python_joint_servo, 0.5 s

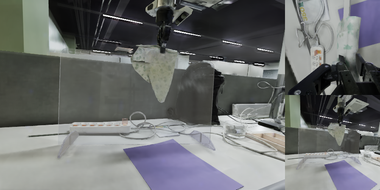R joints 8 10 -10 -93 3 104 -79, 622 -10 429, 1 0 -100, -97 26 -1, 26. Camera 55 324 291, 91 -40 -10, -40 -91 6
arm.servo_j([0.132, 0.174, -0.171, -1.621, 0.048, 1.815, -1.373])
arm.gripper.move(0.026)

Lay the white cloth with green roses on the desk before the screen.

arm.servo_j([0.128, 0.181, -0.173, -1.595, 0.047, 1.779, -1.376])
arm.gripper.move(0.000)
